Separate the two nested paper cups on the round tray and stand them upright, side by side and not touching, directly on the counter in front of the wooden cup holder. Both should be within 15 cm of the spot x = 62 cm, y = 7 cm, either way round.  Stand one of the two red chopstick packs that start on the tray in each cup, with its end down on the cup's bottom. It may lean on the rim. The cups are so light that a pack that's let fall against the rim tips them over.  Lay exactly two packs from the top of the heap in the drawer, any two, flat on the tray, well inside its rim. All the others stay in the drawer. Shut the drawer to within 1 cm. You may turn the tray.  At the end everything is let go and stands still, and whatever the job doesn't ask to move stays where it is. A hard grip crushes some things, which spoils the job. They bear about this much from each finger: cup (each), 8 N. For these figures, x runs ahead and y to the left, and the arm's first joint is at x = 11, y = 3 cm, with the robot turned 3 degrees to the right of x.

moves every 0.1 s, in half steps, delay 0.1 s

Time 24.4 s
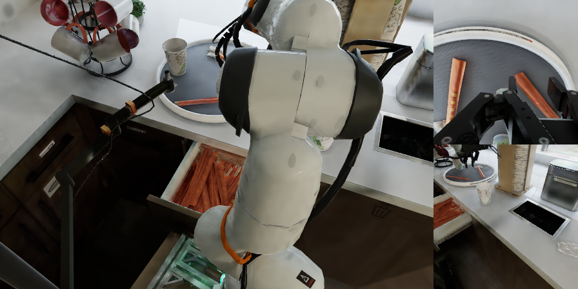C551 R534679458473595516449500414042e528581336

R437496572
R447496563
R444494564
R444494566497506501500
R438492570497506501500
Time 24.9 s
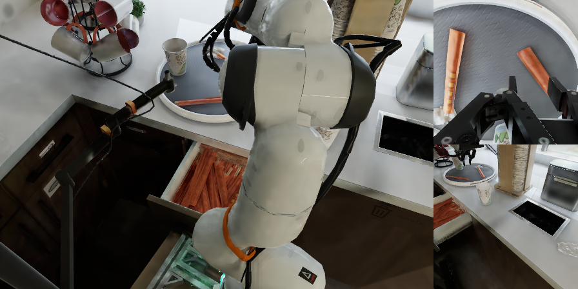C551 R522679467473595516449500414042e529584342

R448492561497506501500
R445492562498506499500
R442490563498506499500
R434488568496506499500
R444488559496506500500
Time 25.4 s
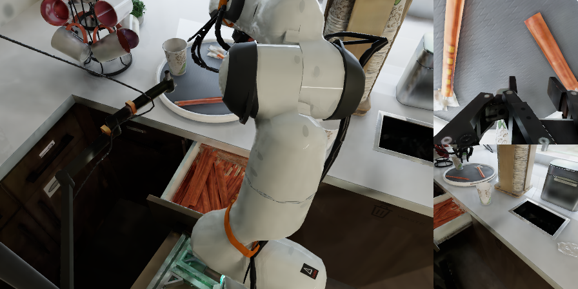C551 R510678477473595516449500414042e529588350

R442490559496508500500
R443490557494508500500
R438488559494508498500
R448488550494508498500
R444490549493508497500
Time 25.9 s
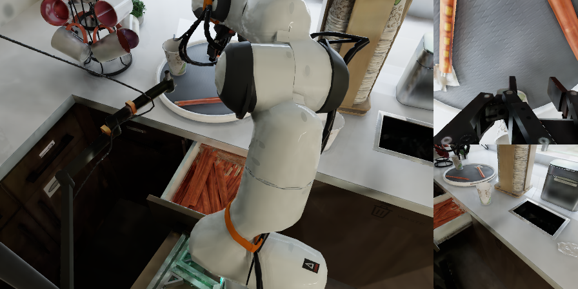C551 R497677487473595518448501415042e527593358

R443490550493508497500
R439490555493510497500
R452492550493510497500
R449492551493510495500
R447492552493512495500
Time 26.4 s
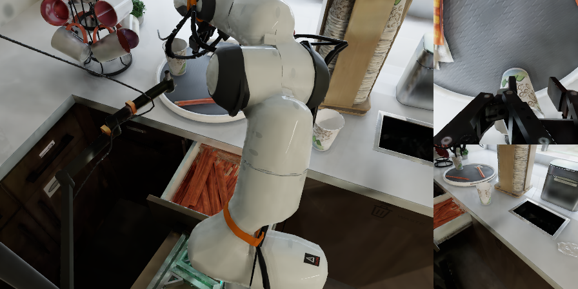C551 R483676494473595517447500416042e522600366

R442492554494514493500
R451492547496512494500
R457494543496512494500
R469494539496512494500
R477494536494512493500
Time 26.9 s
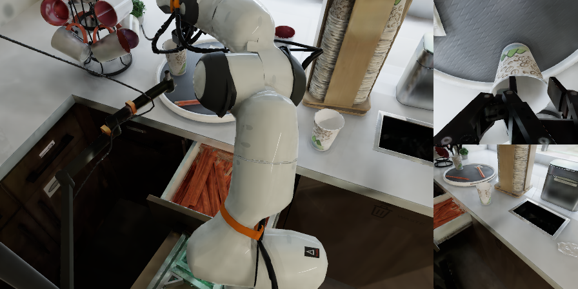C551 R470675501475595518444501417042e516608373

R483494532496512494500
R489494528495512496500
R495496524495512496500
R500494522495512496500
R503494519496510494500
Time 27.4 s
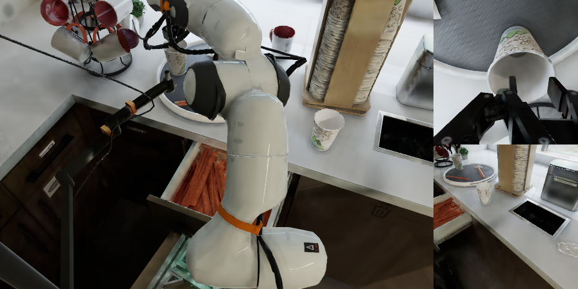C551 R463675505476596518443501418042e510616378

R504494517496510494500
R502496516496510494500
R506496513496510494500
R511496511498510495500
R517496507497510497500
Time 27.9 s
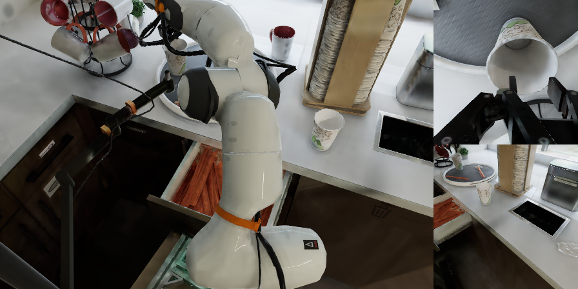C551 R460675507477596518442501418042e507622380

R522496504495510496500
R525496503495510496500
R523496503495510496500e498514506
R518496503497508497500
R510496502e501504503
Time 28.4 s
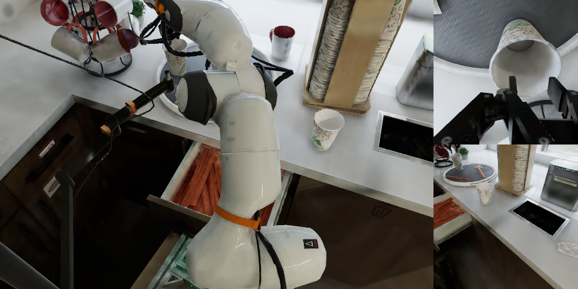C551 R461675508479596517440501420042e506624381

R504496501
hold
Re503492497
Re506488496
Re508486497
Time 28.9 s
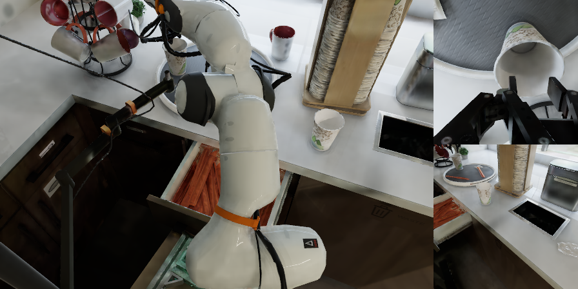C551 R462674508480597517439501421042e505626382

Re509486495
Re509486495
R501506498e508486497
R500512500e508488497
R500512500
R500516500e508488497
R499518502e510486496
R499516502
R499518504
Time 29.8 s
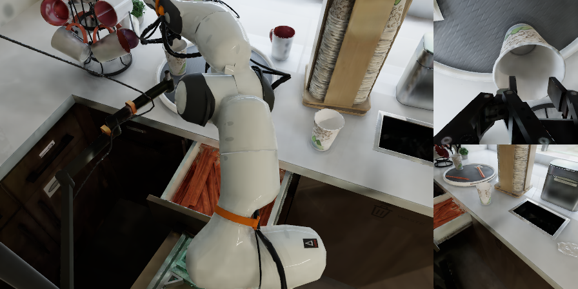C551 R462676508480597516439501421042e505627382

R499520504
R498518506e510484496
R500518506
R499520508
R499518508
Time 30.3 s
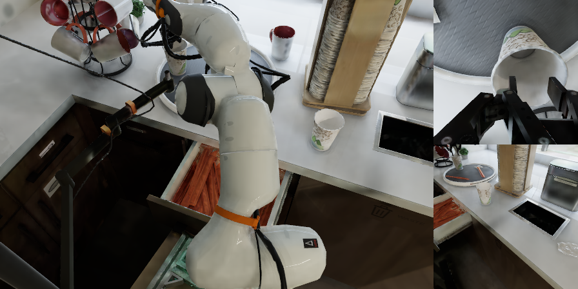C551 R462679508480597515439500421042e505628383

R499520508
R501520509
R501518507
R501512507506500500513
R502508505504500500513
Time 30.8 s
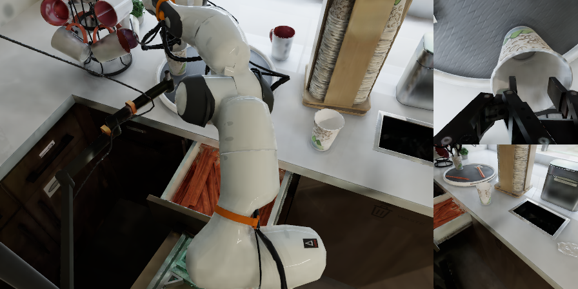C551 R461682509480597515439500421043e505629383

R505504504504500500511
R506502502
R507502503
R508504497
R506506490
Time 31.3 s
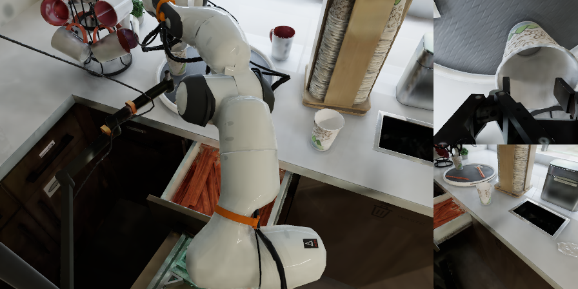C551 R461681511479596518438502421055e505628383

R501510486
R497514486
R496514490
R495510496
R498512499
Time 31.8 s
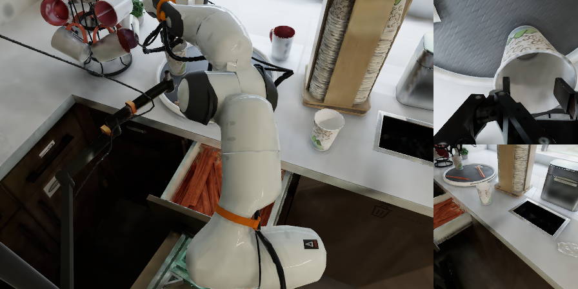C551 R462682509480596517439502421055e506625382

R501512503
R500512504
R499514502
R499514504
R497514503
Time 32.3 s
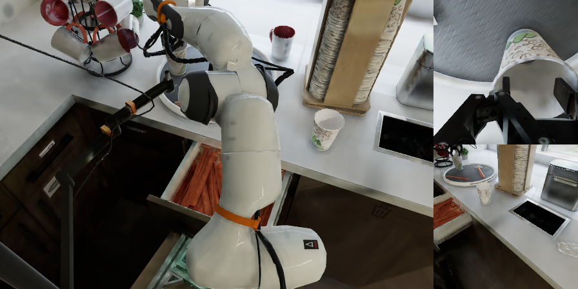C551 R462685509481597517439502421055e507625382

R499514504
R499518502
R499520502
R500526500
R500500500
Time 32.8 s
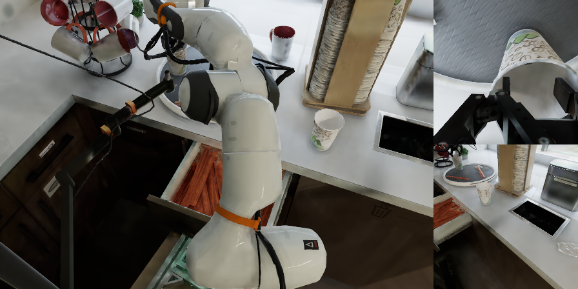C551 R462686509480596518439502421055e507625382

R500500500500500500500
hold
hold
hold
hold
